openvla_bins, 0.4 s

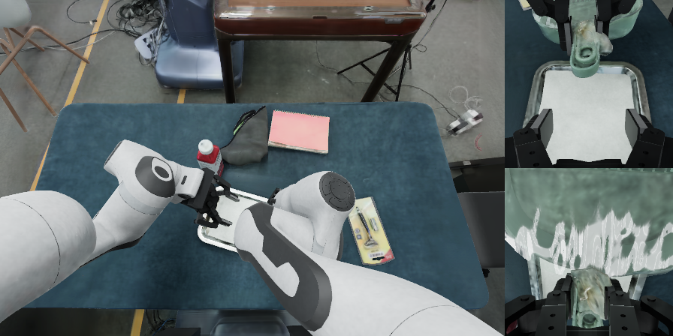R 35 135 730, -32 30 90, -22 90 -38, 22. L -60 117 741, 70 45 56, -27 89 -38, 60. Camera 860, 0 -39 -92

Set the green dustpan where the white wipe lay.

114 126 129 128 128 128 0 128 128 128 129 127 129 180
